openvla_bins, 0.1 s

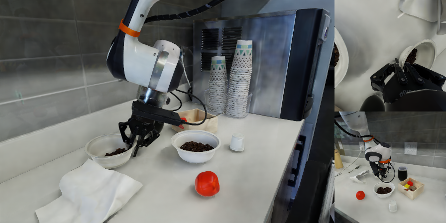R -112 127 637, -33 92 20, -90 -25 -36, 12. Camera 339, -4 -95 -32

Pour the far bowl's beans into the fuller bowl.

128 128 128 128 128 128 38
